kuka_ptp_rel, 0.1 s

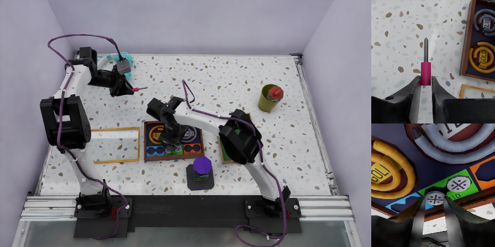R joints 55 131 106 -64 2 84, 231 74 28, 3 0 -100, -49 -87 -1, 29. L joints 7 114 93 -55 58 72, 429 227 145, 23 -83 -51, -96 -27 2, 14. Camera -170 24 964, 48 -1 -88, 0 -100 1

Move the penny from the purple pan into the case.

R: PTP_REL {A1 0.01, A2 0.03, A3 0.15, A4 -0.11, A5 -0.01, A6 0.01}
R: GRIP(0.0)
L: GRIP(0.0)
